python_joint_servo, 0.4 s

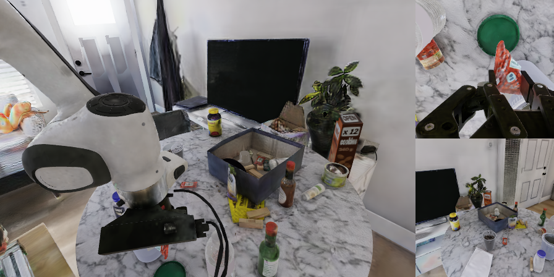R joints -8 -7 -14 -168 23 162 -92, 310 -124 156, 7 11 -99, -74 68 2, 33. Camera 170 -426 572, 65 60 -48, 64 -76 -8
arm.servo_j([-0.141, -0.127, -0.253, -2.932, 0.394, 2.835, -1.605])
arm.gripper.move(0.033)

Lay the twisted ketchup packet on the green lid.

arm.servo_j([0.045, 0.101, -0.302, -2.862, 1.080, 2.951, -2.173])
arm.gripper.move(0.000)
